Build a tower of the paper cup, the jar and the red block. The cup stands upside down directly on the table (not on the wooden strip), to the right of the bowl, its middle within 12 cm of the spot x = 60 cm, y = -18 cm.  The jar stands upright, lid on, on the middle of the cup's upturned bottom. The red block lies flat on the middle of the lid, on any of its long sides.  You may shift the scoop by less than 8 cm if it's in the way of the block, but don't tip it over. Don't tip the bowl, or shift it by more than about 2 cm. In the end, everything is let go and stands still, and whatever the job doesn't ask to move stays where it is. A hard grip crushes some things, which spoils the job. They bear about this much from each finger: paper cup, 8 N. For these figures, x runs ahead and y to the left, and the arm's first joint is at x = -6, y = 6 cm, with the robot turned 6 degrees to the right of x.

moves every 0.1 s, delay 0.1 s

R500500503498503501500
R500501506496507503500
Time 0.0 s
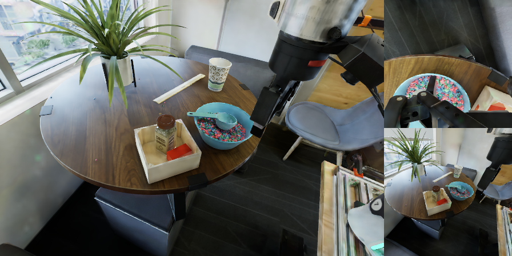C543 R541562317503600499434501425088e657479295

R501501514491516507500
R501502520487523510500
R504503529483531513500
R507503535481535515500
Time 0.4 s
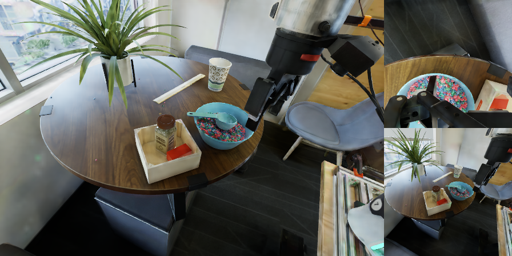C543 R540562320496599491424491435088e658479296

R509503538479538517500
R510503539479539517500
R511503539479539517500
R511503539479538517500
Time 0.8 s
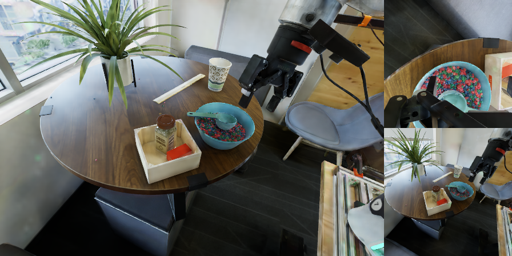C543 R540563333475593475410467470088e662479296

R511504541478538517500
R512505543478538517500
R512506547477538517500
R512507549477537517500
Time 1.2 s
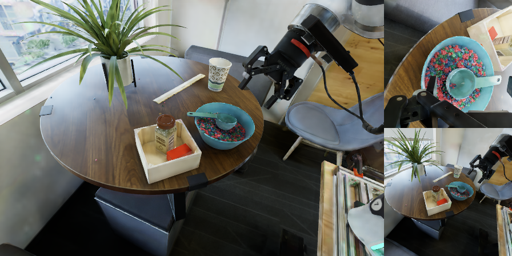C543 R541565346448580469414450514088e667480296

R512507550477536517500
R512507551478534517500
R511509554478534517500
R509511557478534517500
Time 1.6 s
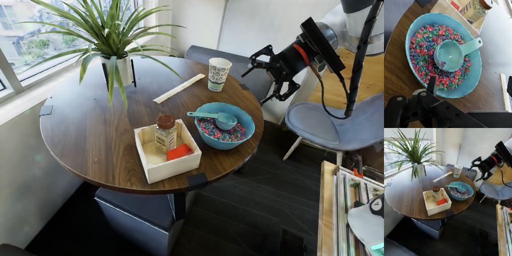C543 R544567362425562476437446556088e668480299

R508514559478533516500
R507516561478533516500
R506518564477533515500
R505519567476533515500
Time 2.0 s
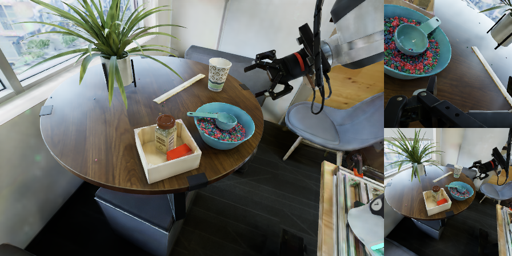C543 R547570379410543493472455585088e665480304

R503521570475533515500
R500521574475532516500
R495523573476529514500
R492526570477526512500
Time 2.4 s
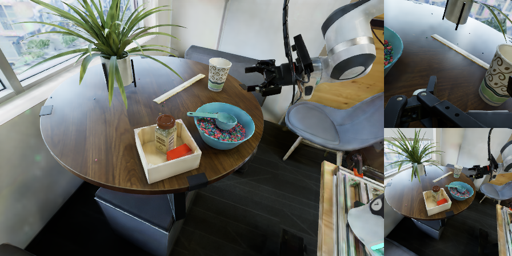C543 R549576398406530516509477597088e656480312

R490524557481520509500
R489520545484514506500
R491512530490508504500
R494504519494505504500
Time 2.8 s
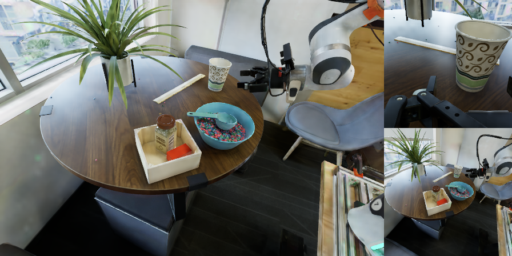C543 R548583412409528529529496596088e644482319

R496498512497503504500
R498495507498502503500
R499494505498501503500
R499495505498501503500
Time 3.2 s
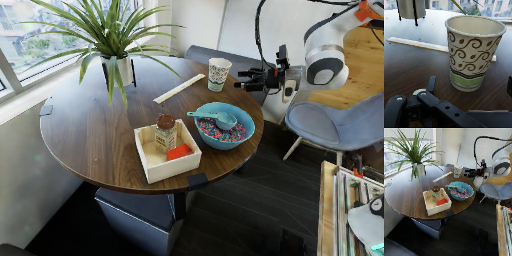C543 R547585415409528531532499595088e641483321

R499496504499501503500
R500498503
R501500502
hold
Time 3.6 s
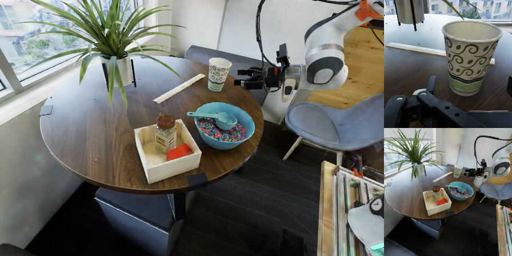C543 R546583416409526531532501595088e641483322

hold
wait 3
R496501502
R493503504
R484507508
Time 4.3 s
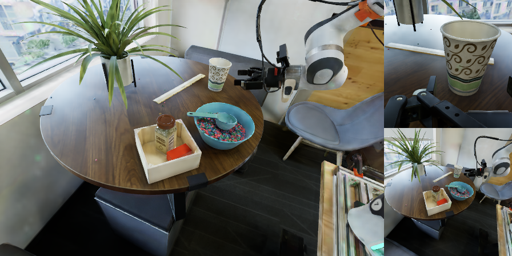C543 R546584416409525531533501594088e640483322

R475512512
R467514513
R461516512
R459516511
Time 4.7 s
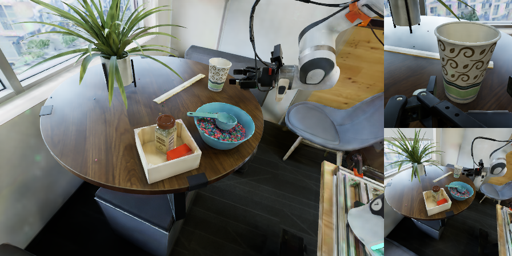C543 R541585420409524532533501594088e636485325

R460515510
R469512508
R477509506
R486505503
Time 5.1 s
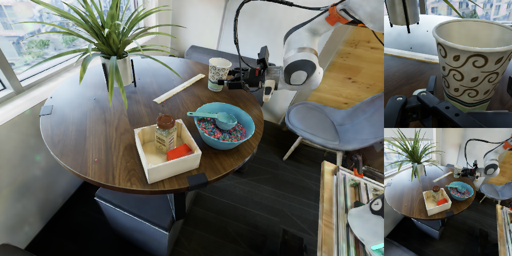C543 R532589423408525531533500595088e628489328

R492502501
R495500499499500499489
R496500497499500499489
R496500497499500499491
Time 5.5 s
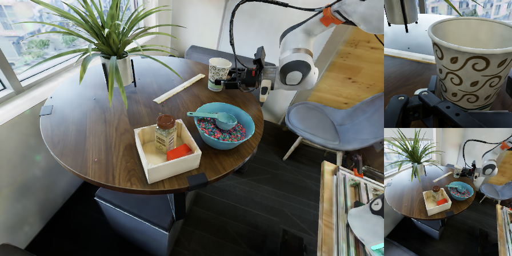C543 R530590424408525531533500595081e626490330

R496501497
R497501497
R498501497
R499501498
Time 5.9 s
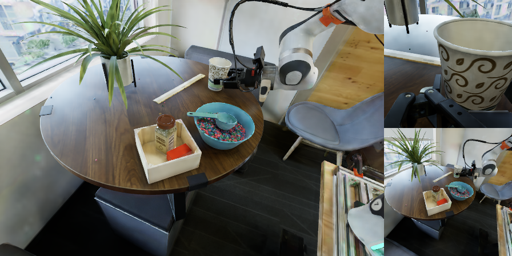C543 R529589424408525531532501595077e625490329

hold
hold
hold
R501492500
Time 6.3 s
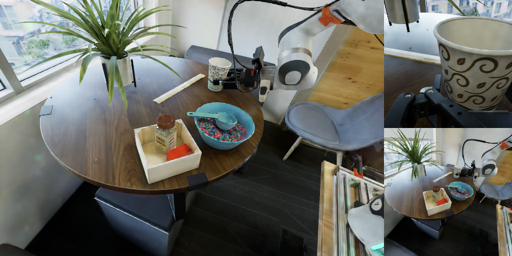C543 R529590423409526531532501595077e625490329

R501485500
R501472500
R501461498
R502460496
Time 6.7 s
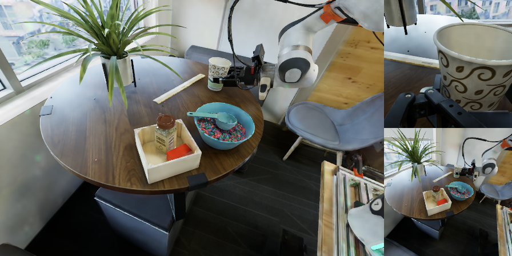C543 R529587425409526532534501594077e626489328

R502462494
R503475493
R503486493
R503495494
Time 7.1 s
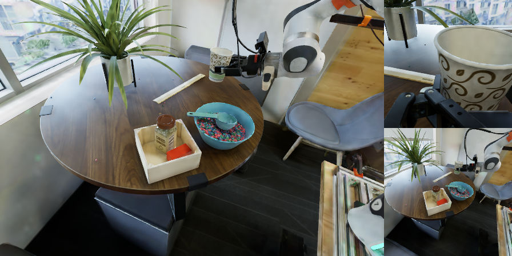C543 R528577425409525533534501594077e631486325

R503500494
R503501494
R503501494
R503500494
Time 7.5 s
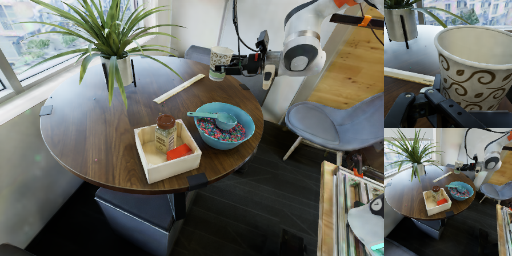C543 R528576425409525532534501594077e631486325

R503499495
R503498497
R502497498
R502498499
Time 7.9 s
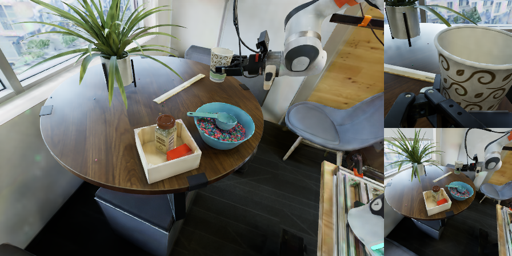C543 R529577423409526531533501595077e632486325

hold
hold
hold
hold
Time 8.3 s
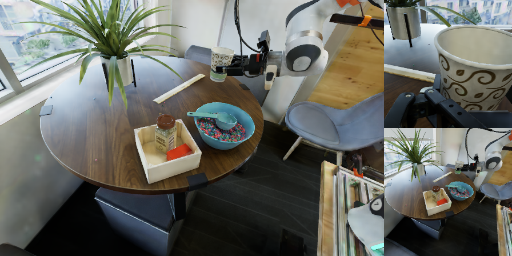C543 R529576423409526531533501595077e633486324

hold
R501500499506498499500
R503500497512496498500
R507501490528491495500
R510501485541487493500
R515501480553484491500
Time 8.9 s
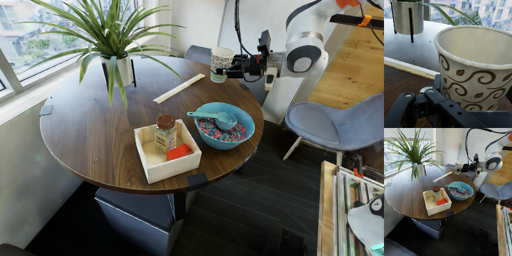C543 R529577421408525530527486595077e633485324

R518500477559482491500
R519499478562482491500
R519498480563482491500
R520497487564484492500
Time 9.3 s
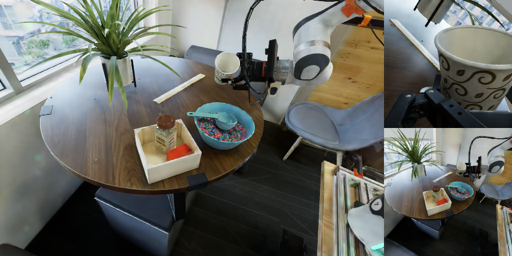C543 R533578415405519524506435576077e636485324

R520497494565485494500
R520497502565487496500
R521499507565487496500
R519502510566488496500
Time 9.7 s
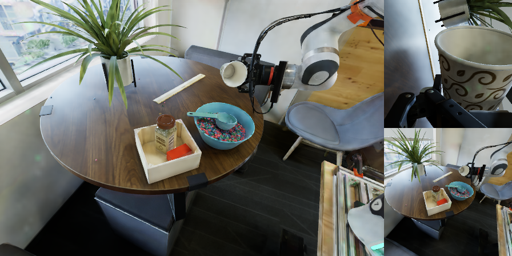C543 R539577412402511518493403523077e638484325

R517505512566489496500
R511508511567491496500
R506510510568493496500
R500512507568495496500
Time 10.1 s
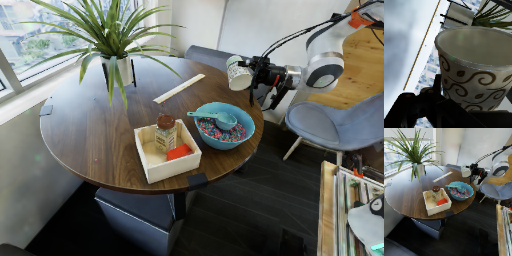C543 R545576412401504513491409459077e637486328

R496513506568497496500
R494515505566498495500
R495516505564499495500
R496515507556501496500
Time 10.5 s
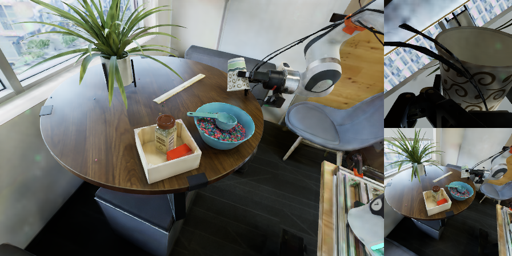C543 R545579411400501509491452413077e634487331

R497514507547501496500
R500513509534502498500
R502512509524502499500
R504511510515502500500
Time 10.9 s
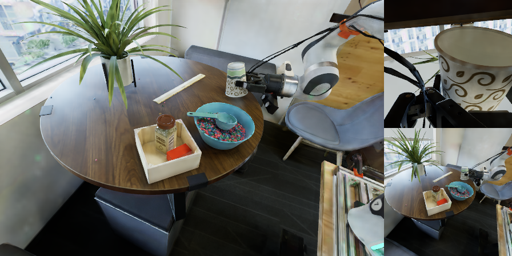C543 R545583410400501508491491401077e632489332

R505510510510502500500
R505509509507502500500
R504507509506502500500
R503506508506502500500
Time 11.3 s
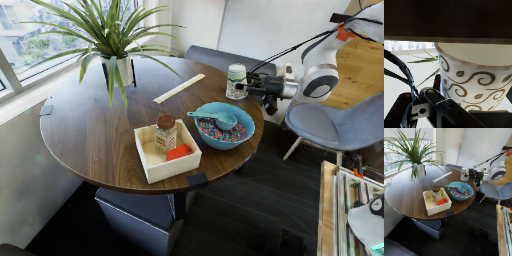C543 R546585410400501509491497400077e631489333

R502505508506502500500
R502505508505502500511
R502505508505502501511
R501505508505502501509
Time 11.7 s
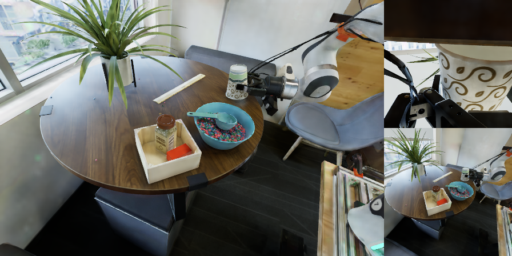C543 R546585410400501509491498400083e631490334

R501504507504502501500
R500503506503502500500
R499501505
R498499504
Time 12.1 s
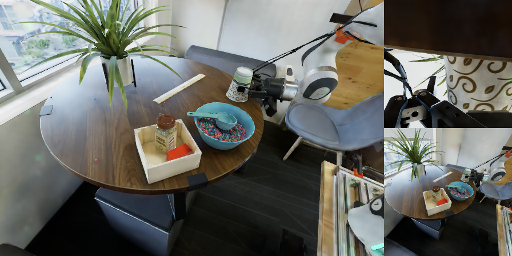C543 R547587411401500510490502401088e630490334

R498498503
R498498501
hold
hold
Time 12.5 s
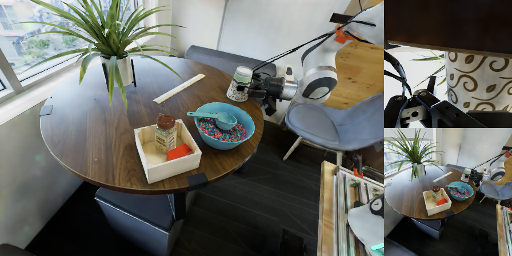C543 R547586412401500511489503401088e630490334

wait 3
R500496498
R500492497
R501477495498500501500
R503463494
R506447491492503506500
R510436488488506510500
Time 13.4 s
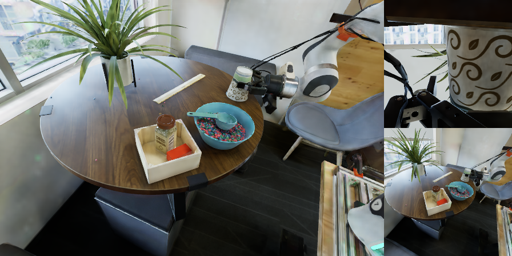C543 R546581413401498511489502401088e632489333

R511431477479508512500
R511430469473510513500
R505434451469507505500
R500438437468502497500
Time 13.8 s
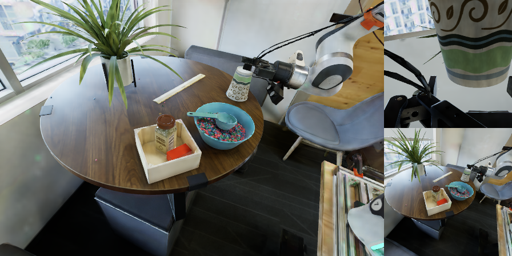C543 R547564411402491520482483403088e644483322

R493449426473495486500
R489458421478489479500
R485475423486484472480
R482488429491482468480
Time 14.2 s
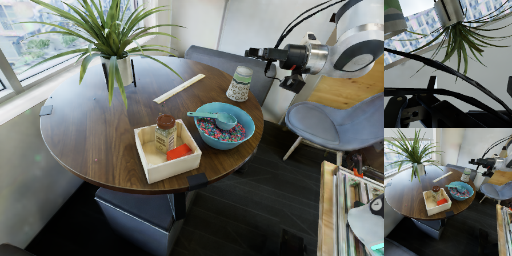C543 R542551392402510514483460410086e664480306

R476500437495482465483
R471506445498482464493
R465511450502483463500
R461515454504484463500
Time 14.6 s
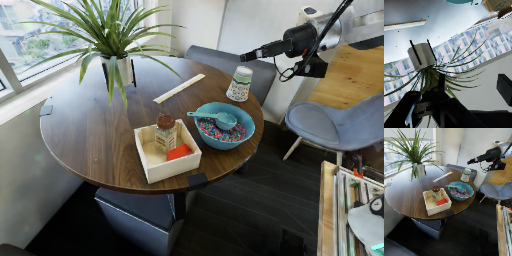C543 R535549371410543492489460409068e669480299

R456519457507485462500
R452522459508485462500
R448525461509486461500
R445526465511487461500
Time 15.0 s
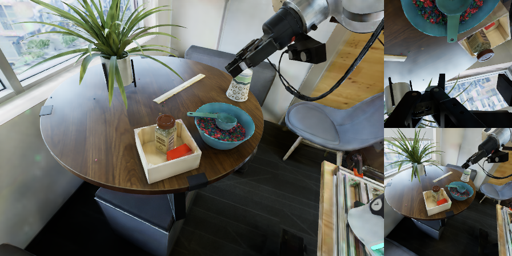C543 R523554353435574482494471405068e660479300

R440527468513488462500
R435526469515488462500
R433525473515489465500
R430523475516490468500
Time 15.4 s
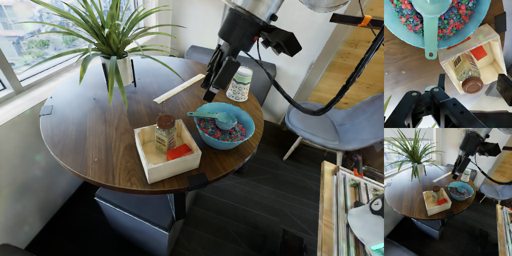C543 R509561339471595487501486401068e639481307

R440518484513493475500
R450514492510496482500
R466507502507499489500
R480500508504501494500
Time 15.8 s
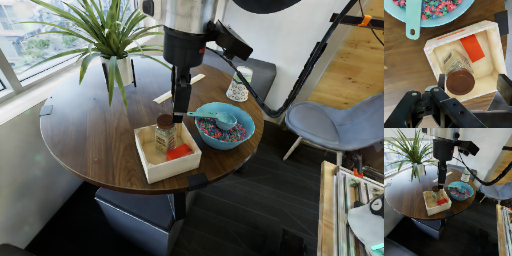C543 R494568330497600497510497401068e616490314

R490494509503502497500
R496492508503503499500
R499492506503502499500
R501494505503502499500
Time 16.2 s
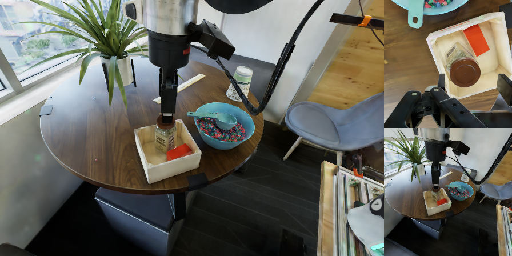C543 R490569331499600498510498400068e610494316

R501496503502502499500
hold
hold
hold
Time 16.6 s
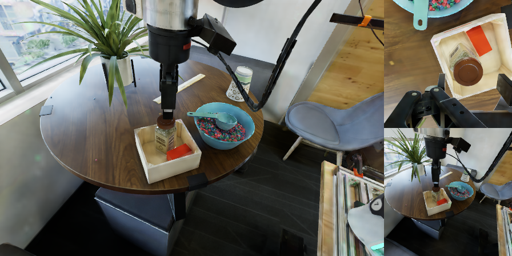C543 R491567332500600500508500400068e610494316

hold
hold
hold
hold
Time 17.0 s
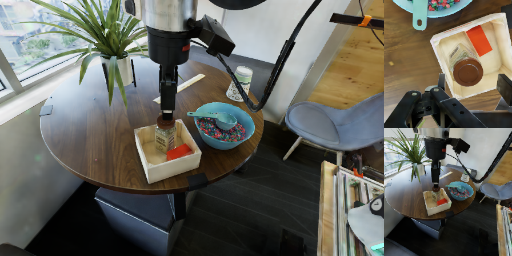C543 R491568332500600500508500400068e609495316

hold
R499506499
R498513498
R497524498
R497533498
R497532499
R498526500
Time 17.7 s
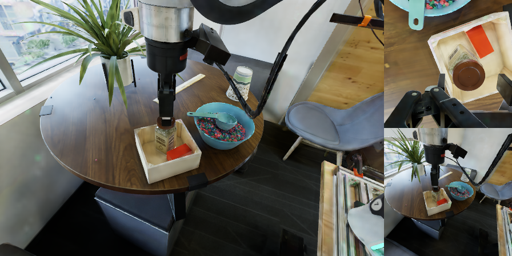C543 R490573332502600499508499400068e608496316

R499515500
R500507500
R501503500
hold
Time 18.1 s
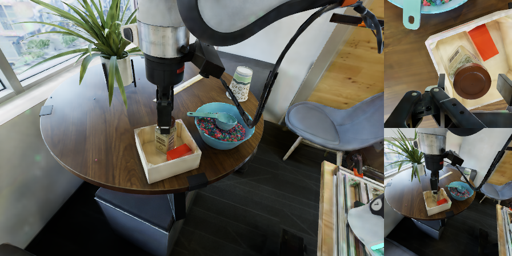C543 R490578331502600499508499400068e607497317

R501502500
R501502500
R502501500
R504500501
R504498501
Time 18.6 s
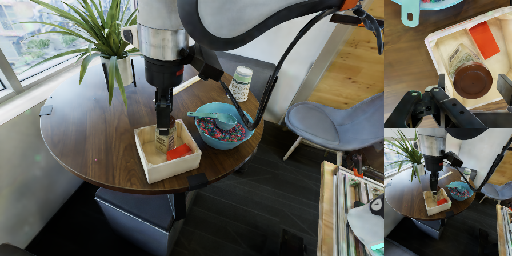C543 R489579331501600499508499400068e607497317

R504497501
R503498502
R501499502
R500500502
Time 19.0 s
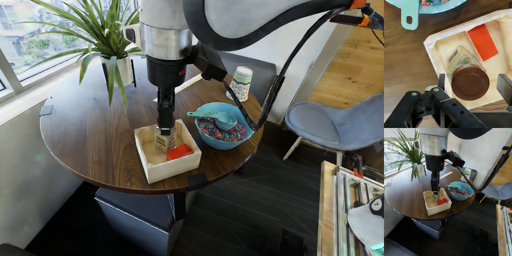C543 R490578331500600500508500400068e608496316

R499501502
R499501502
R499501501
hold
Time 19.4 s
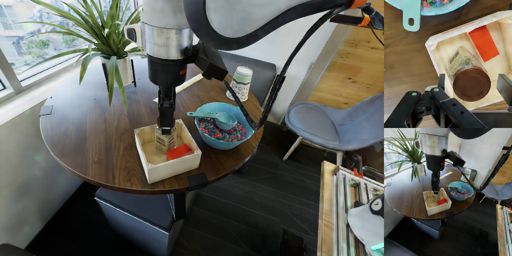C543 R490578332500600500507500400068e608495316

hold
R498501499
R498501499500499500460
R498501499500499500460
R498500499500499500460
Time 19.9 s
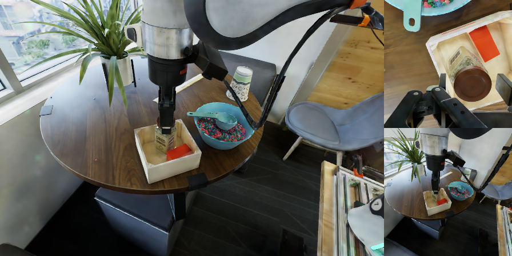C543 R490578332500600500507500400060e608495316

R498500499500499500460
R498500499500499500460
R499500499500499500460
R499495499500499500460
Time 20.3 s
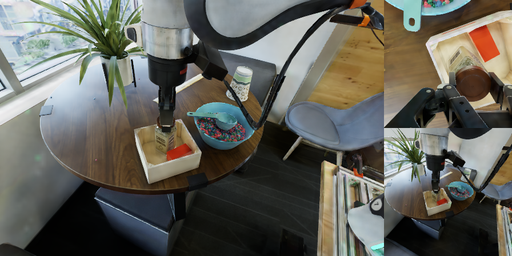C543 R490578332500600500507500400045e608495316

R499489499500499500460
R499473498499499499490
R500458497498500499490
R507445494491501496490
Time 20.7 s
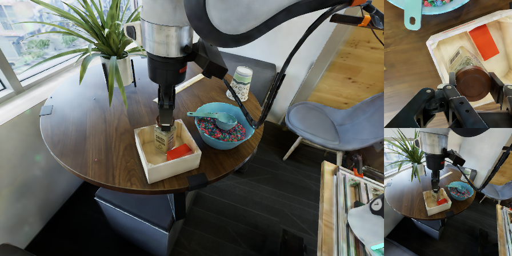C543 R490576332500600500507500400045e608495316

R514438490484501494490
R527439499477502491490
R535442512473502490490
R541449533475502492490
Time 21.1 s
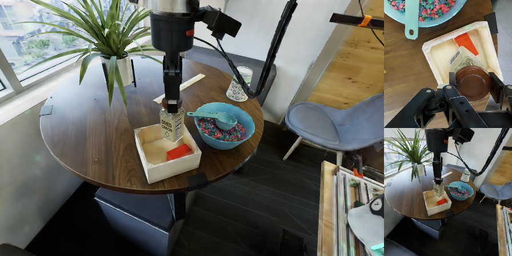C543 R495561331506599488504488401045e609495318

R543456548479502494490
R544464559485501496490
R545468562489500497490
R545472563493499499490
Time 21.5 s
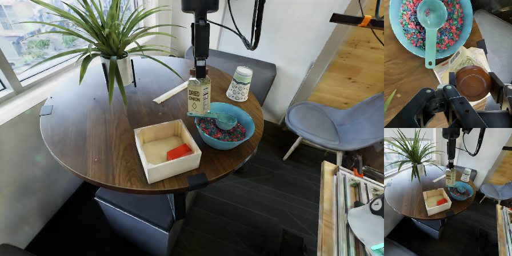C543 R509549347512595471499471404045e611496326

R545475563495499501490
R544478563498498502490
R546481562501498502490
R549483563504498503490
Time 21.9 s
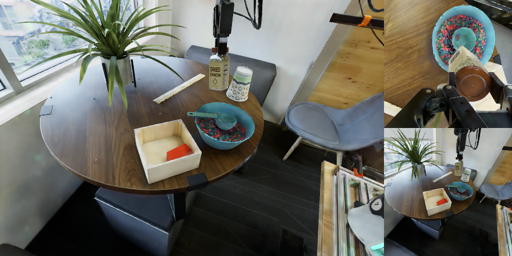C543 R522545369512594469499469405045e615497332

R552485564508498503490
R556489563511497504490
R558493563514497506490
R559500557517497507490
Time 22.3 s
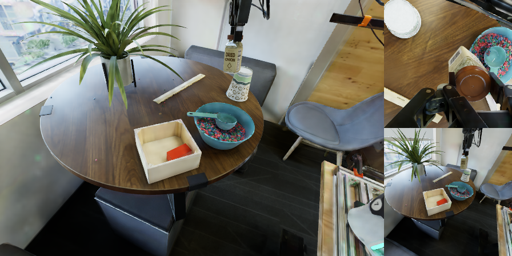C543 R535542391509597477500477403045e620495334

R560505551519497507490
R552511534517497506490
R544515520513498505490
R531516504508498503490
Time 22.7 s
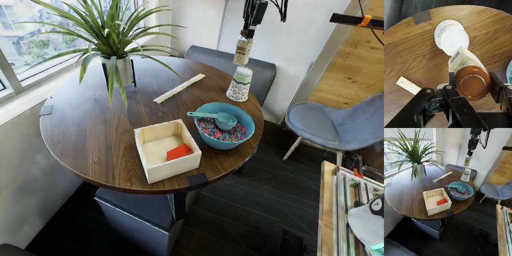C543 R549545410502600494503494400045e630488329

R520516496505498501490
R513511493503498501490
R509506494
R507500495
